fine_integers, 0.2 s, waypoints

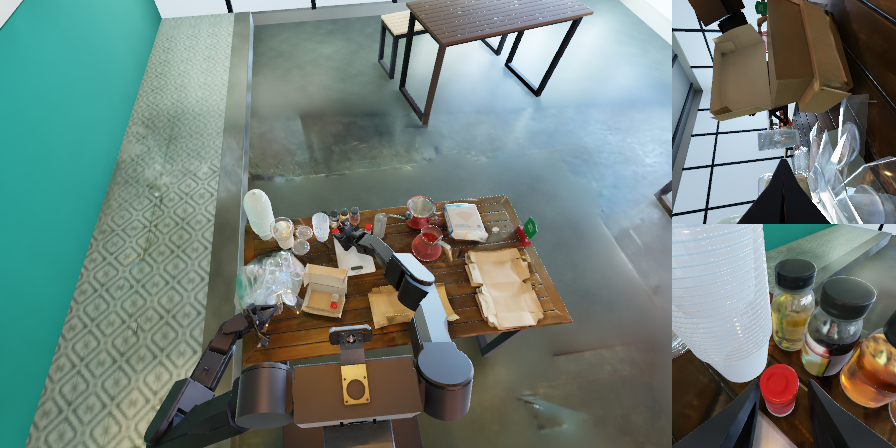R 670 -8 37, 65 63 -42, 70 -72 -1, 36. L 333 241 111, 50 -85 -18, -9 15 -98, 0. Camera -114 31 1298, 55 -2 -84, -8 -100 -2
66991,-753,3740,-21794,-8827,-13851,3568,33336,24054,11065,-5738,21065,-17654,0

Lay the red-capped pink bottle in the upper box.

67114,-696,3899,-21705,-9035,-13737,3676,33283,23986,11051,-5767,21065,-17678,0
